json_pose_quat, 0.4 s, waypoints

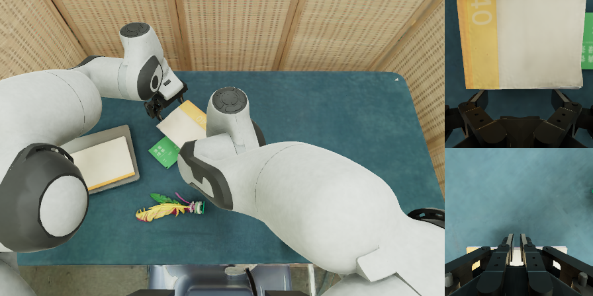R 502 6 87, 4 7 -100, -74 68 1, 10. L 663 175 70, -7 -8 -99, -72 69 -1, 85. Camera 211 0 851, 37 0 -93, 1 -100 1
{"right": {"position": [0.502, 0.006, 0.087], "rotation": [0.033, -0.402, 0.915, 0.021], "gripper": 0.010}, "left": {"position": [0.663, 0.175, 0.070], "rotation": [0.048, 0.393, -0.918, 0.024], "gripper": 0.085}}

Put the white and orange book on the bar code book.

{"right": {"position": [0.516, 0.059, 0.088], "rotation": [0.045, -0.472, 0.880, 0.026]}, "left": {"position": [0.623, 0.223, 0.072], "rotation": [0.046, 0.472, -0.880, 0.027]}}
